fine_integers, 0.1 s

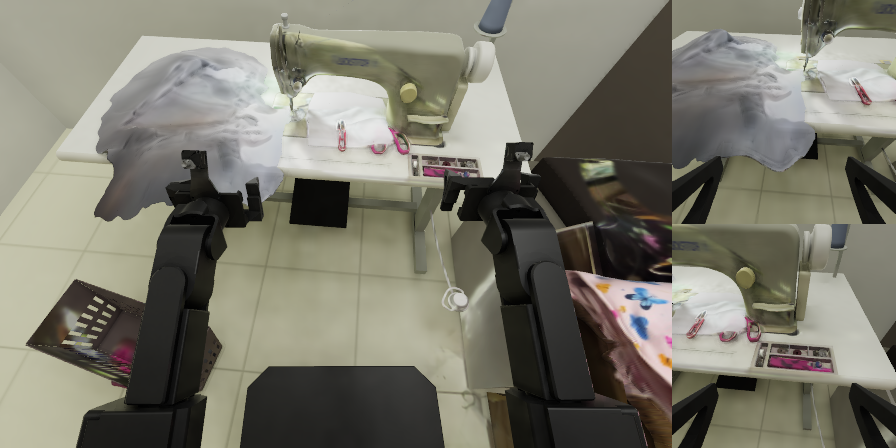R 562 -230 158, 94 0 -35, 0 -100 1, 99. L 557 218 142, 93 -3 -38, -2 -100 2, 99. Base. Camera 220 23 580, 50 0 -87, 0 -100 0
56202,-23038,15803,25767,115,17934,9940,55704,21765,14158,25825,-178,17404,9907,0,0,0

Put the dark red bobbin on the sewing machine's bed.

56221,-23037,15781,25775,118,17926,9940,55719,21764,14173,25830,-178,17398,9907,956,138,24
